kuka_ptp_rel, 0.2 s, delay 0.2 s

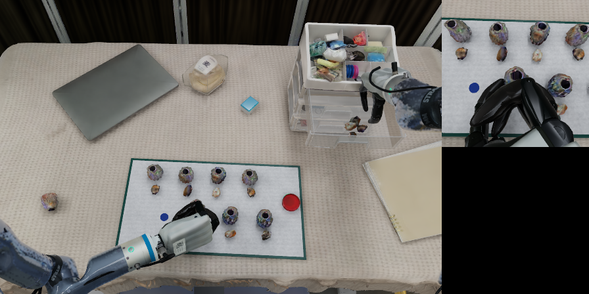R joints 92 -54 -34 -92 -13 21 -14, 477 -339 189, -24 17 -96, 97 2 -24, 32, tips -16 95 115, -31 126 135, -30 80 81, -46 82 72, -61 84 62. L joints -39 -106 12 -73 104 69 81, 302 43 47, 61 -3 -80, -2 -100 2, 34, tips 22 97 113, 42 129 131, 35 83 75, 52 79 71, 66 78 58. Camera 9 -4 871, 49 -1 -87, 0 -100 1

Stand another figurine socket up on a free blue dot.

R: PTP_REL {A1 0.11, A2 0.00, A3 -0.08, A4 -0.08, A5 0.05, A6 -0.07, A7 -0.06}
R: GRIP(31.4)
L: PTP_REL {A1 -0.11, A2 0.12, A3 -0.01, A4 -0.07, A5 -0.04, A6 -0.09, A7 -0.05}
L: GRIP(0.0)
